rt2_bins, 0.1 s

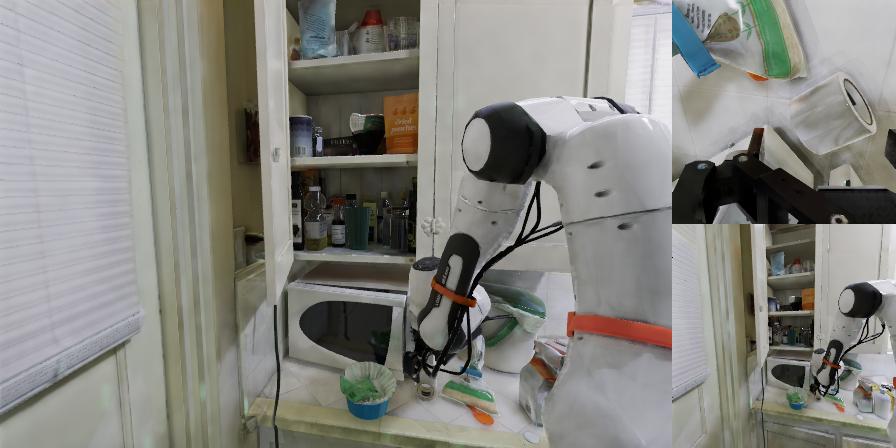R 502 -219 68, 21 -26 -94, -1 96 -27, 84. Camera -78 423 561, 85 -52 -11, -52 -85 0

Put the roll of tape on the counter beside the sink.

0 128 128 123 128 128 128 0
